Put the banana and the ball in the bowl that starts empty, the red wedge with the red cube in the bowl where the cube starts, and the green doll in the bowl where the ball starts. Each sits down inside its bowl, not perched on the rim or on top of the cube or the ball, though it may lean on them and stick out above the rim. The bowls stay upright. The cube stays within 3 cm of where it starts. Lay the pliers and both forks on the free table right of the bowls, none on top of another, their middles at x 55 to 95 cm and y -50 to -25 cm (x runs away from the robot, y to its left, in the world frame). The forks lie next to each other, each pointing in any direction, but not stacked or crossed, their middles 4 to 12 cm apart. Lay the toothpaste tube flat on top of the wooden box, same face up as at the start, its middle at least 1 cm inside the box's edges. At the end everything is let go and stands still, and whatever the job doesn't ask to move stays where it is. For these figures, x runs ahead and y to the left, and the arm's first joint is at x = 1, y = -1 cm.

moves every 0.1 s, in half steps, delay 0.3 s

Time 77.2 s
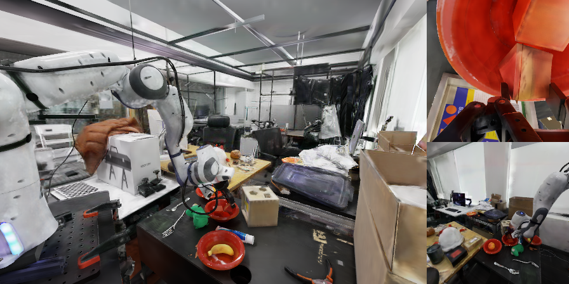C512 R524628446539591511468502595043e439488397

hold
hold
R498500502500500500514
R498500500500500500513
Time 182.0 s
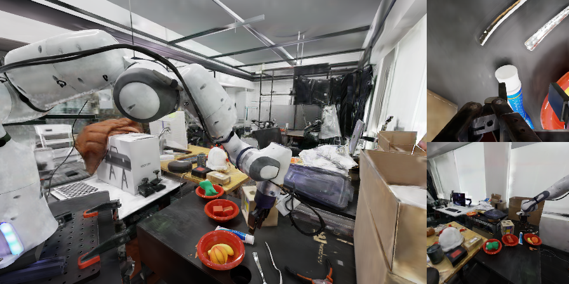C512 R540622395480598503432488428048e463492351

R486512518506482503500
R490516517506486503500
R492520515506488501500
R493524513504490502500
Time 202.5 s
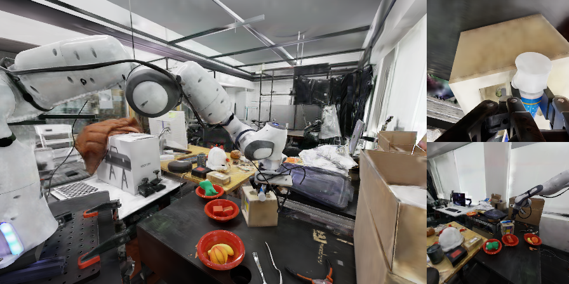C512 R556604429498596528402493516024e460491362

R500496498500502500517
R500496498500502500508
hold
hold
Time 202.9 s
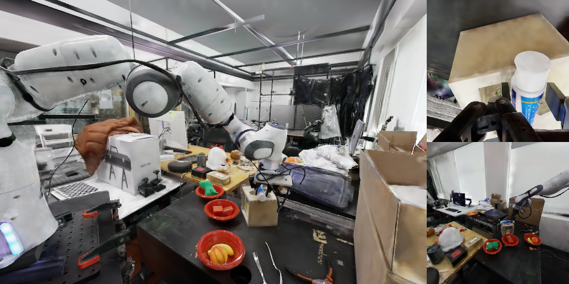C512 R556604429498596528402493516046e460491362

hold
hold
hold
hold
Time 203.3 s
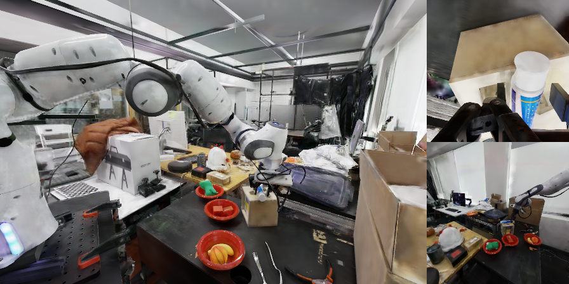C512 R556603428498596528402493517050e460490362

hold
R503486496
R503468492
R502436482
R499410476
R476390471
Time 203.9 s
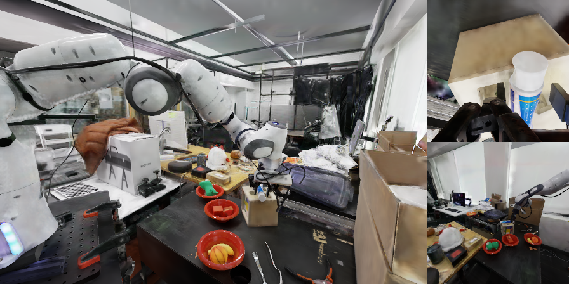C512 R556603428498596528402493517050e460489362

R452380468
R432398468498498504537
R421416467498498504537
R426446473500500502534
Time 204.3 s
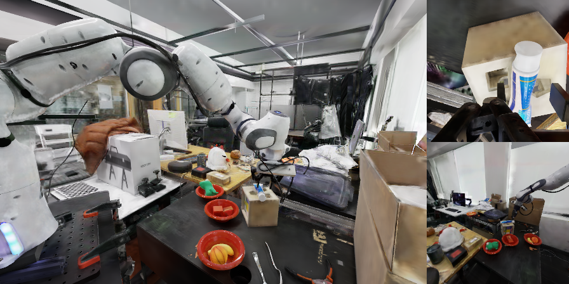C512 R557591425500596528402494517050e459480359

R439468477502502502524
R453484481502502500515
R468490486502500500506
R477492491
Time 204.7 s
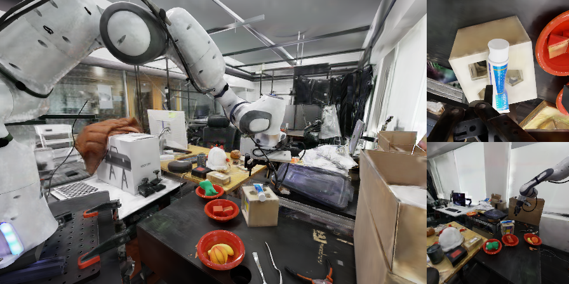C512 R548578421498596527402493516077e455464355

R485492496
R490490499
R494490501
R496490502
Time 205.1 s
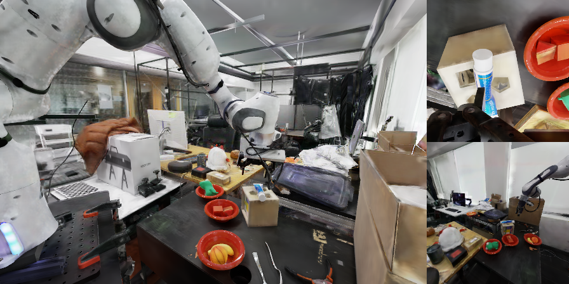C512 R543578418497596526402492517087e452458353

R498492502
R500492504
R502492504506500497500
R507492507506500497500
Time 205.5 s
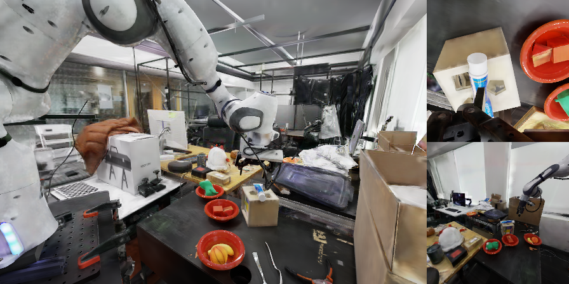C512 R540577417497597526402492517087e451456352

R507492507506498497500
R509492509506498497500
R509492509506498497500
R509494507
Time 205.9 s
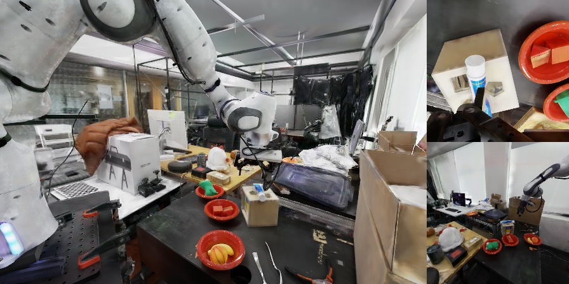C512 R539577416497597526402492518087e450455352

R507496505
R504498503
R504500503
hold
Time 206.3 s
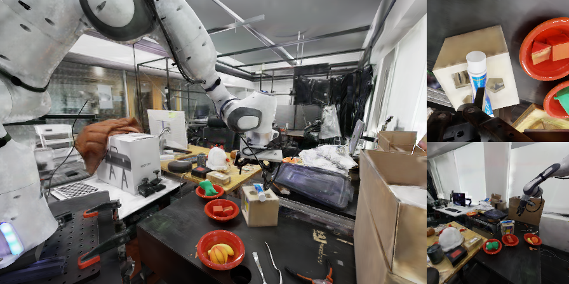C512 R540576417498596528402493517087e450454352

hold
hold
hold
hold
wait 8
